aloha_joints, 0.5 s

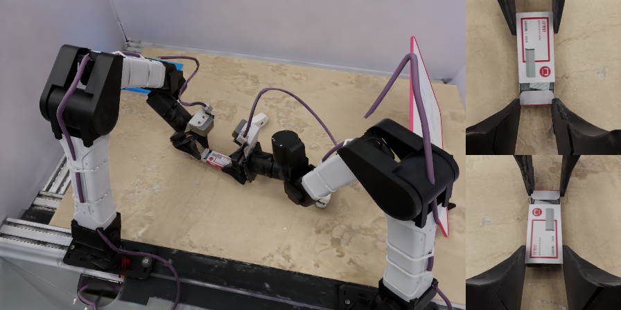R joints 46 118 45 55 -26 -9, 283 88 35, 28 92 -29, 96 -29 0, 36. L joints -7 117 75 -63 47 108, 308 165 32, -26 -71 -65, -94 33 1, 33. Camera -123 1 711, 54 10 -84, 18 -98 0
[-0.118, 2.034, 1.318, -1.091, 0.825, 1.892, 0.37, 0.808, 2.057, 0.783, 0.956, -0.453, -0.162, 0.41]

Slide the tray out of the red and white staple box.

[-0.062, 2.066, 1.360, -1.119, 0.741, 1.938, 0.31, 0.746, 2.003, 0.633, 1.004, -0.501, -0.185, 0.37]
